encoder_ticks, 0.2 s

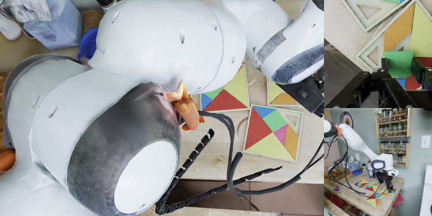R joints -1 29 -36 -120 26 142 -10, 459 -347 36, -2 -2 -100, 71 71 -3, 41. Camera 144 -205 856, 28 24 -93, 7 -97 -23
2041,2380,1641,680,2345,3661,1937,41

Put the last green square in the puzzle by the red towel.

2012,2402,1659,721,2368,3639,1924,31
